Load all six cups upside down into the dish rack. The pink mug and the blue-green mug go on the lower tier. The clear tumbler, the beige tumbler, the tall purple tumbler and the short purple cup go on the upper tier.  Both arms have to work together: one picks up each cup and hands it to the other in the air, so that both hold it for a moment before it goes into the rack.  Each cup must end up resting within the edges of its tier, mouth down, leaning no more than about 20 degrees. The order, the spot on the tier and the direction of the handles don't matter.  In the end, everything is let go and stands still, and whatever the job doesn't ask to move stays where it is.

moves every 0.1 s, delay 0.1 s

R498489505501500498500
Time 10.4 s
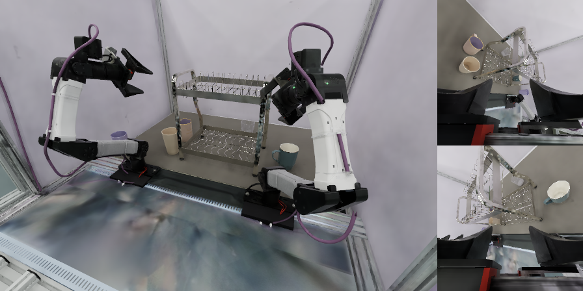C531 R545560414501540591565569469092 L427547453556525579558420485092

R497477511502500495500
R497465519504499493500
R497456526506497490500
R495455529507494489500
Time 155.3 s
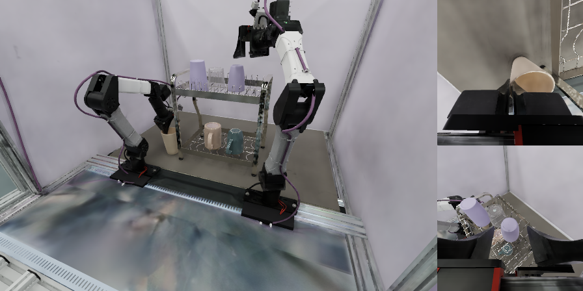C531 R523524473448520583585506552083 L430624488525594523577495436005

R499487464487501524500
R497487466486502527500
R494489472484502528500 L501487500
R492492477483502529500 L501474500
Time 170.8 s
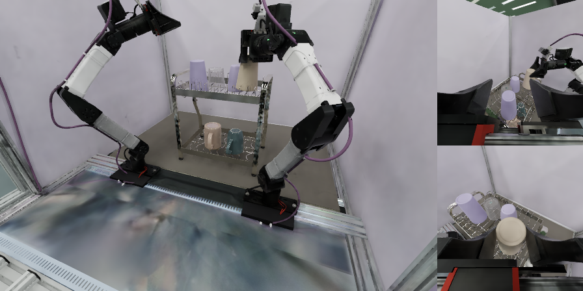C531 R526527458473515595596501527066 L461495467590466528530500405091

R500515508499501497490
R500515508499500497490
R500516508498500497490
R500519508498500497490
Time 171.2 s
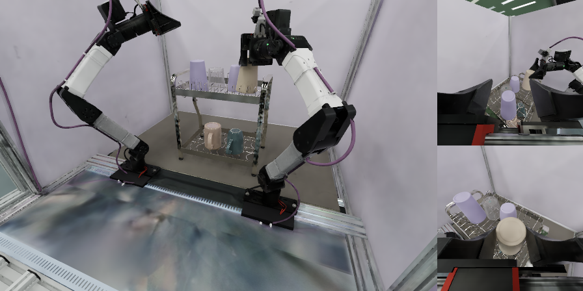C531 R527529458473513595596501527066 L461495466590466528530500404091

R498518507498500497490
R497516507498499497490
R497512507498499497490
R497510507497499497490
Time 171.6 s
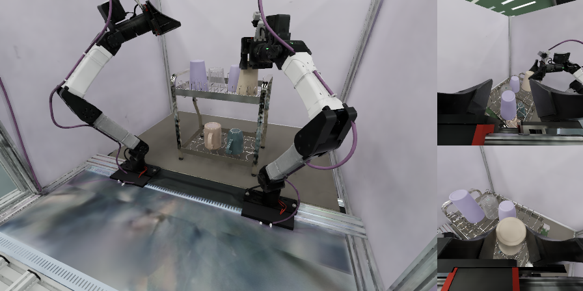C531 R527531458474513596597501526066 L461495466590466528530500404091

R497511507497499497490
R497511507497499497490
R498511506497499497490
R498510506497499497490
R498508504498499497490
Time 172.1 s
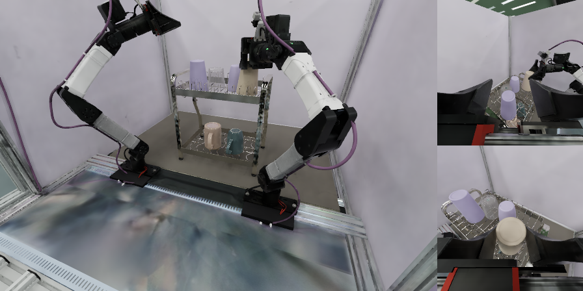C531 R527532458474513596597500526066 L461495466590466528530500404091

R499506503
R499505502
R499503501
hold
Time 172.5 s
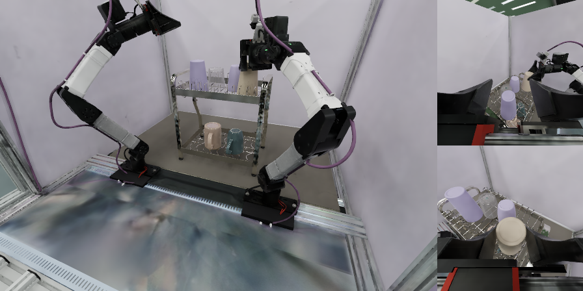C531 R527533459474515595596498526066 L461495466590466528530500404091

hold
hold
R500500499500501501520
R500500499500501501520
R500500499500500501519
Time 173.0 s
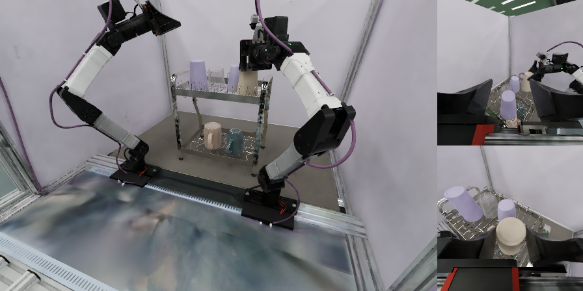C531 R527533459474515595596498527075 L461495466590466528530500404091

hold
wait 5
R501491496
R503481492
R505468483
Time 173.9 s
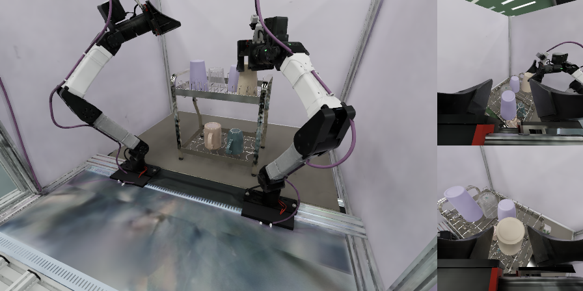C531 R527533459474515595596498527085 L461495466590466528530500404091

R507459475
R508464468
R510472464496501499500
R511485469494502498507
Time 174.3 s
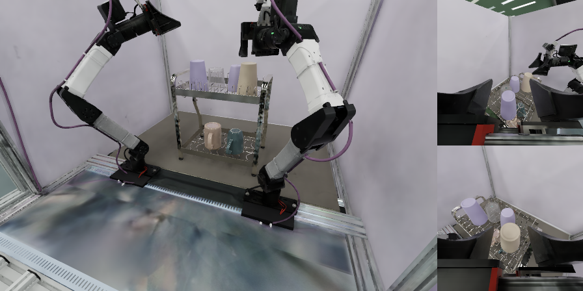C531 R528518453472509596596499528085 L461495466590466528530500404091

R511493475493503497507
R510505485492503497505
R507510492492503497500
R506512496493503498500
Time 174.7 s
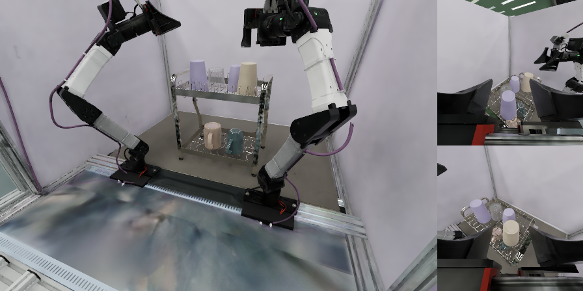C531 R529512446471510595596499529092 L461495466590466528530500404091

R505508497495502498500
R506504496497503499500
R505502496
R504500496
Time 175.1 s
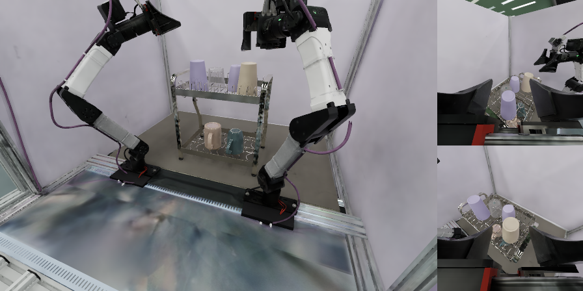C531 R530515446473515595596499528092 L461495466590466528530500404091

R503500498
R502500499
hold
hold
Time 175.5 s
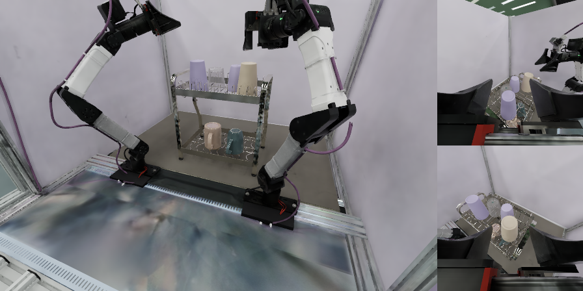C531 R531514445475515596597499526092 L461495466590466528530500404091

hold
hold
hold
hold
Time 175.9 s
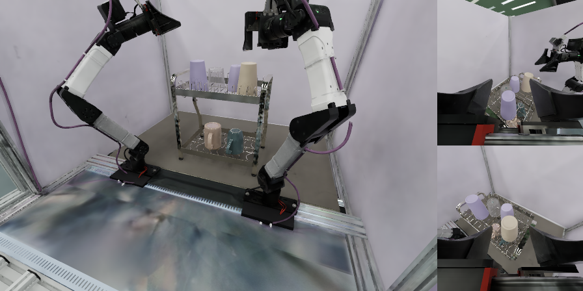C531 R531515445475515595597499526092 L461495466590466528530500404091

hold
hold
hold
hold
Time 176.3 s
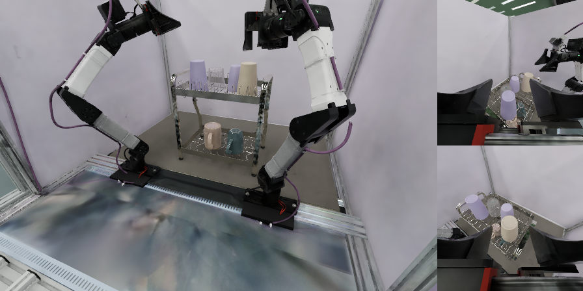C531 R531515446475516595597499526092 L461495466590466528530500404091

hold
hold
hold
hold
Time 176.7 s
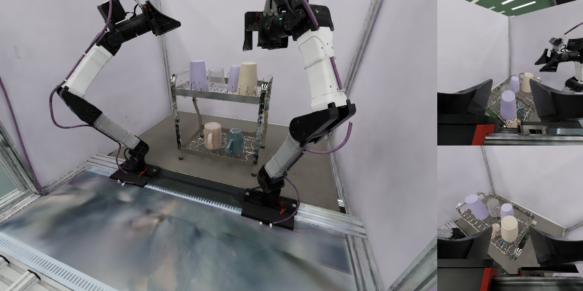C531 R531515446475516595597499526092 L461495466590466528530500404091

done
